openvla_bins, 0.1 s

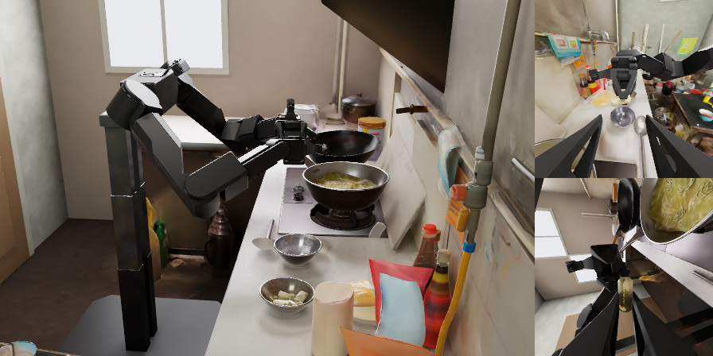R 83 -98 1783, 1 -8 100, -1 100 8, 16. L 81 -133 1849, 1 42 -91, -100 2 0, 61. Camera 830, 0 -94 -34

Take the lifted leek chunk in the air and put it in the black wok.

128 128 127 128 128 128 30 128 128 128 128 128 128 158
